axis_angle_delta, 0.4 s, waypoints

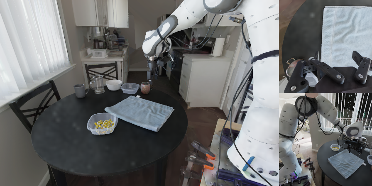R 589 -267 206, -3 -11 -99, -9 99 -10, 88. Camera 135 576 544, 52 -75 -41, -82 -57 1

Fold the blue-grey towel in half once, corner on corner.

position: 4.1 -5.0 -16.6; rotation: 0.83 -0.41 -0.39 5.0
